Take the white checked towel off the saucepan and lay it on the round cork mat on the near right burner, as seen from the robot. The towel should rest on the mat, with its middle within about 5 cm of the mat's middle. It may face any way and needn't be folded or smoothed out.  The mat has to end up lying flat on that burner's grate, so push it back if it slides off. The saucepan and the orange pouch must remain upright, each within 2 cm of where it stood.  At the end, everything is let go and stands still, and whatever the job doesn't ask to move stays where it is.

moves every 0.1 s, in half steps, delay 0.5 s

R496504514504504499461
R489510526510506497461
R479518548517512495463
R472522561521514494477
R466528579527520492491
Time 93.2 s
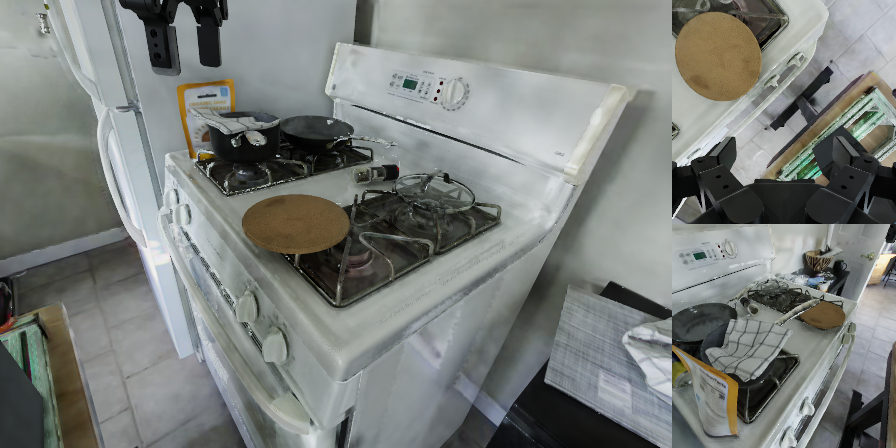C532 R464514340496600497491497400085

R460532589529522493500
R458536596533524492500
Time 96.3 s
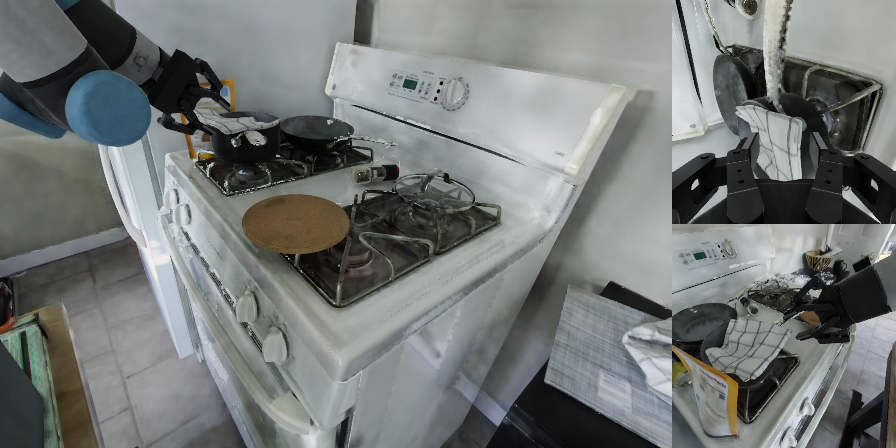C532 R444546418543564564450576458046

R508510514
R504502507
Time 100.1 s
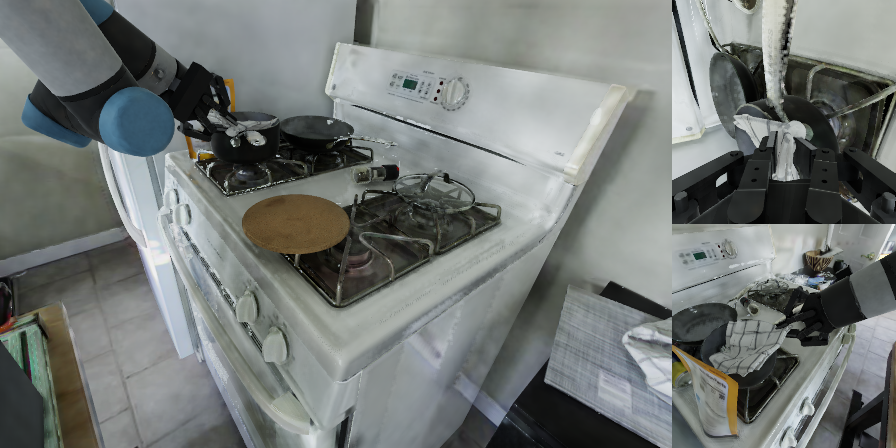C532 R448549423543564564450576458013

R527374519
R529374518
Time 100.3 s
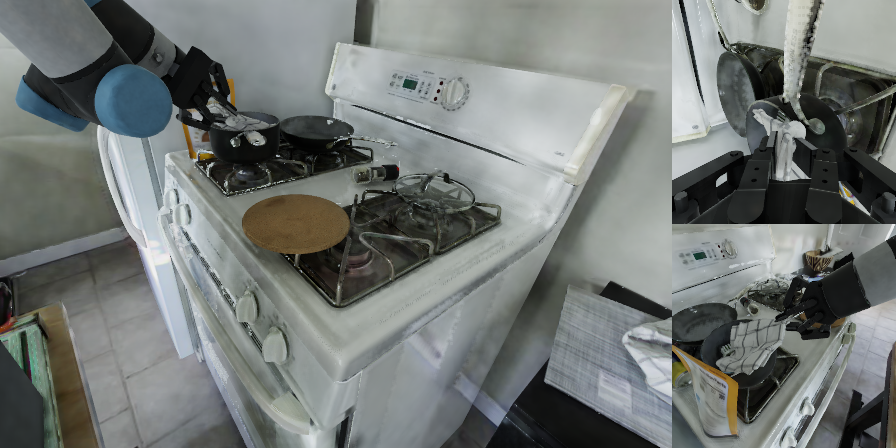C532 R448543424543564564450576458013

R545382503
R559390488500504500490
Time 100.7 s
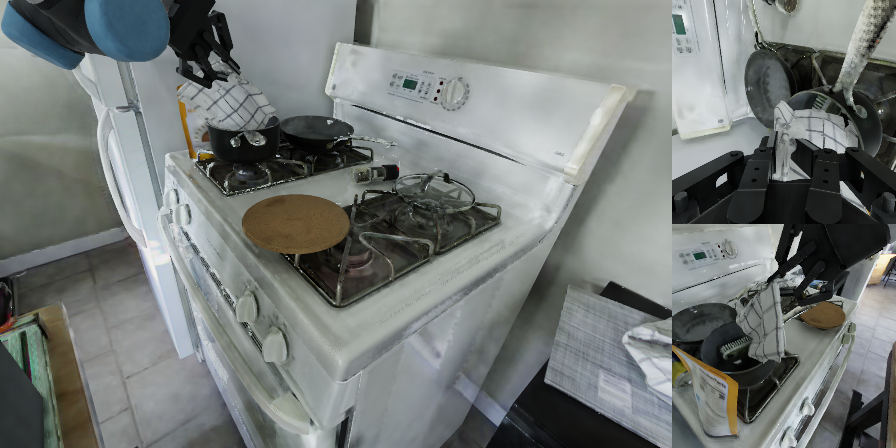C532 R451523427543564564450576458012

R593486415502516499490
R591502414502516499490
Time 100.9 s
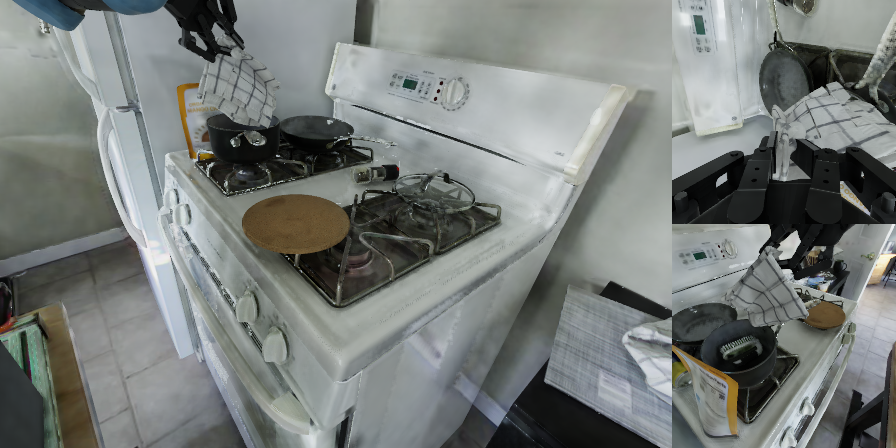C532 R454512428543564564450576458012

R588520411500516500490
R585526414500516500490
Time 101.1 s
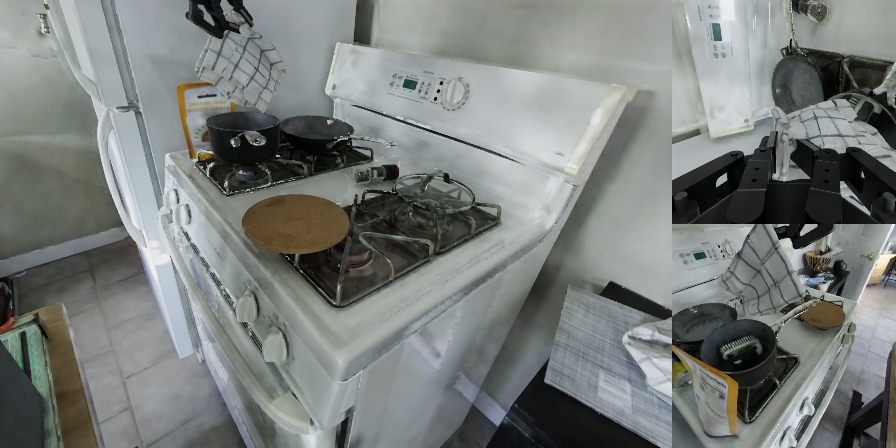C532 R460503427544564563449575458012

R583536414500516500490
R581544417500518500490
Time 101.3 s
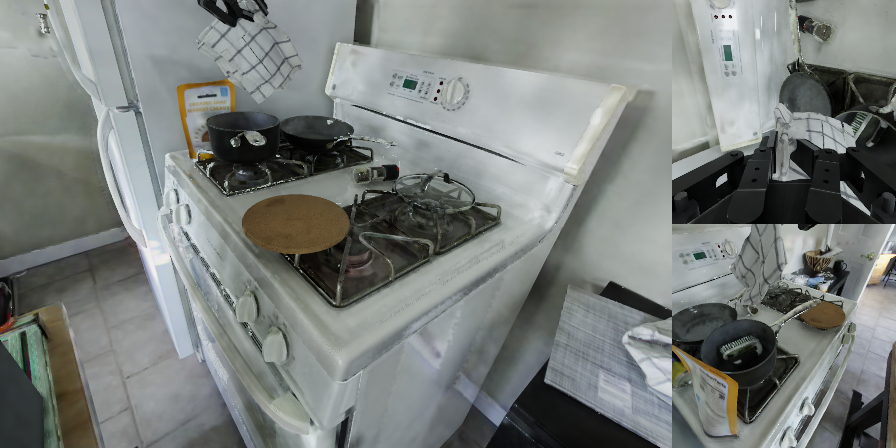C532 R468500420546564561447575461012

R579548417500516500490
R578552420500516500490
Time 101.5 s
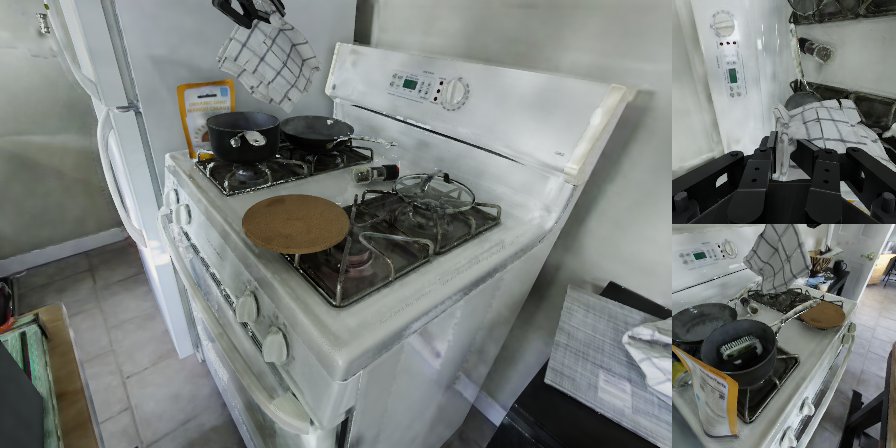C532 R477501413549564559445575464012

R568548429500514500490
R562546437498514501490
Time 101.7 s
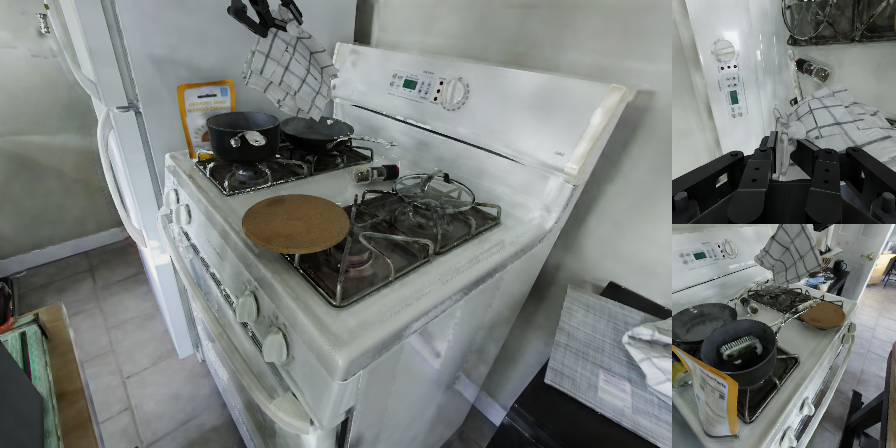C532 R485504405552564556443575467012

R549538449498510501490
R543534456498508501490
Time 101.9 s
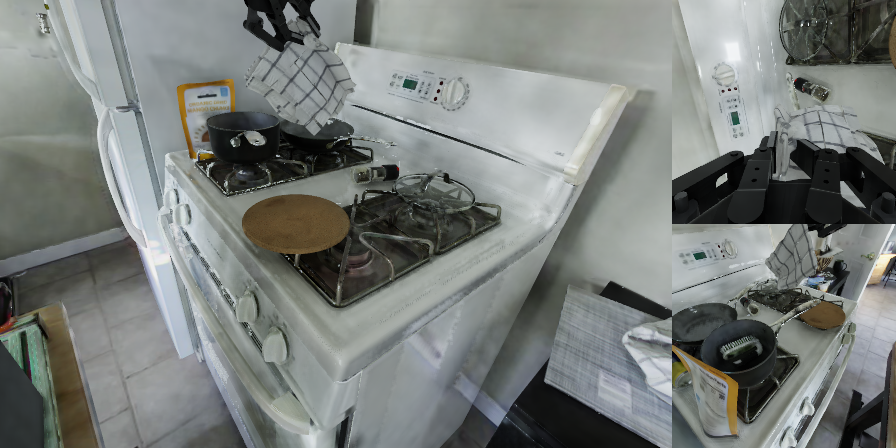C532 R492508397555564553441575470012

R530524468500506500490
R523518474
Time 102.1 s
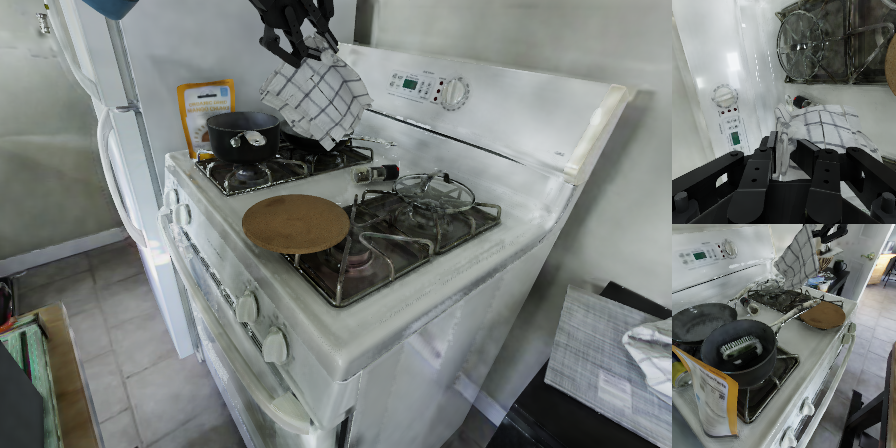C532 R499512390558564550440575473012

R510510486
R505506494
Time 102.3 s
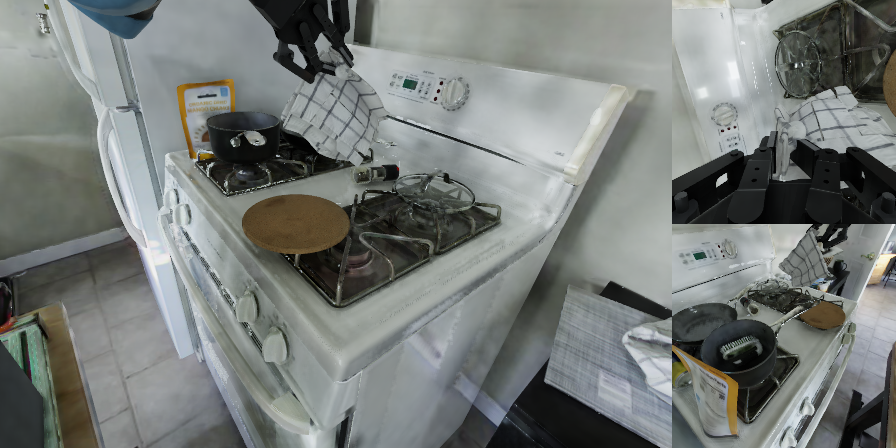C532 R505516385560565547439575475012

R500504500
hold
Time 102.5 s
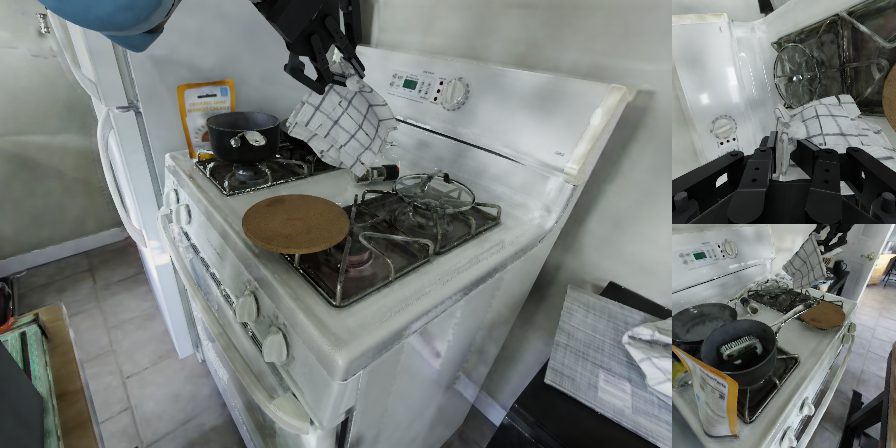C532 R508518381561565546438575476012

hold
hold
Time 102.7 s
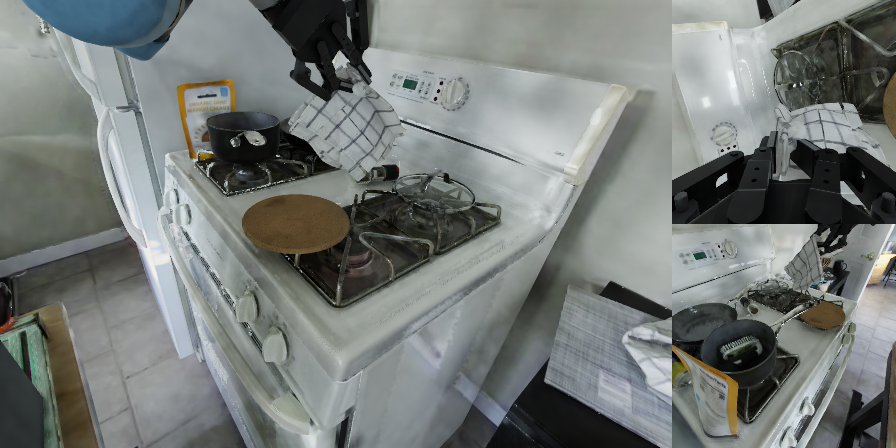C532 R510519379562565545438575477012

hold
hold
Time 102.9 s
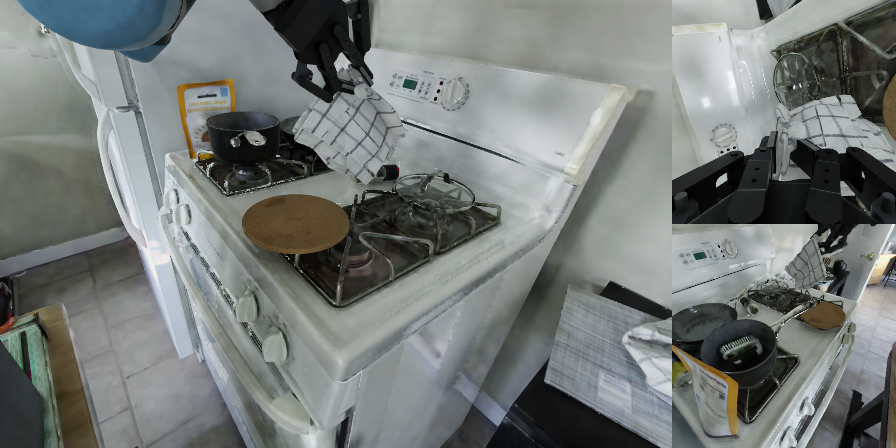C532 R510520379561565545438575477012

hold
hold
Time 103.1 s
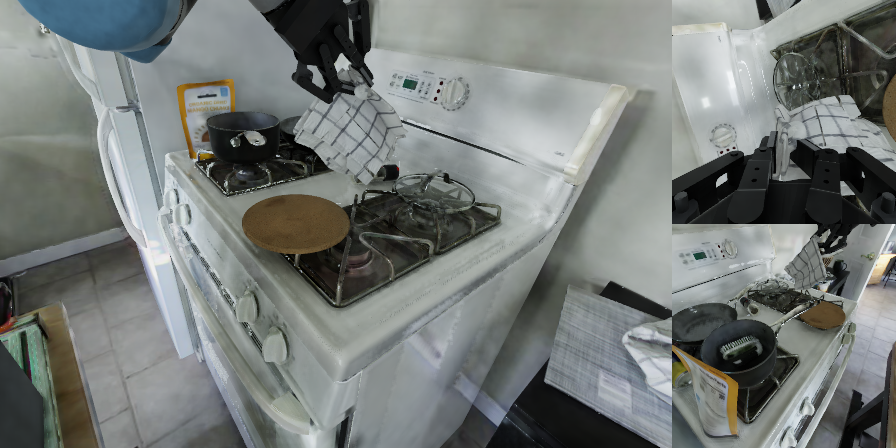C532 R511520379561565545438575477012

hold
hold
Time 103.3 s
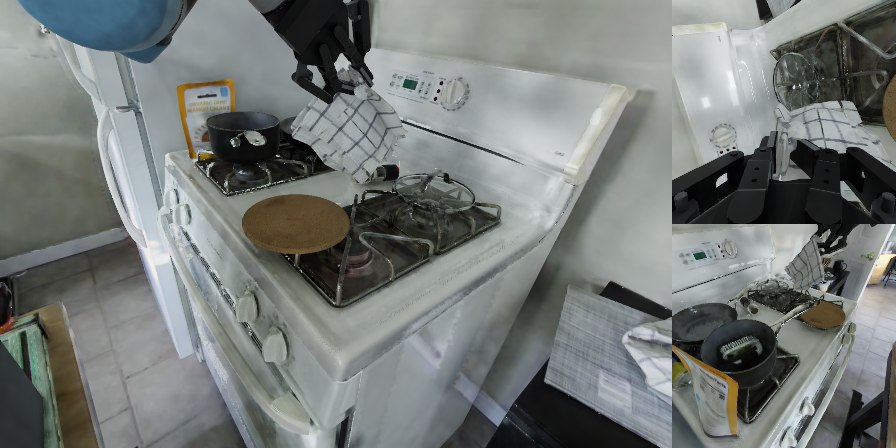C532 R510520379561565545438575477012

hold
hold
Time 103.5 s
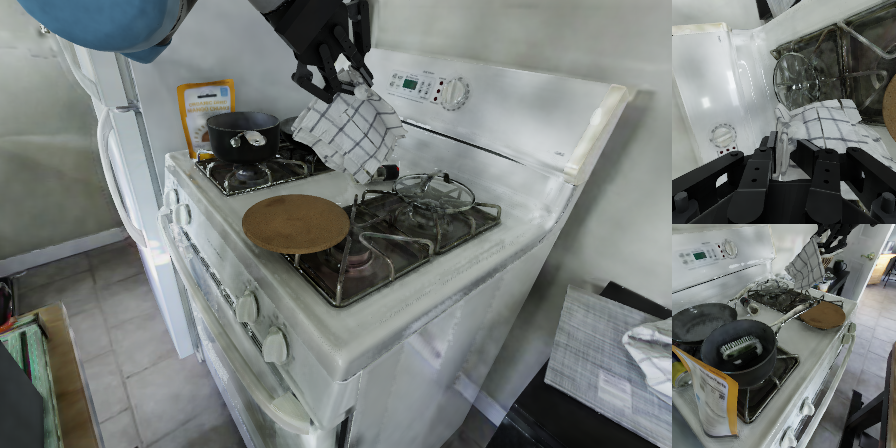C532 R510520379561565545438575477012

R486506502
R471512507
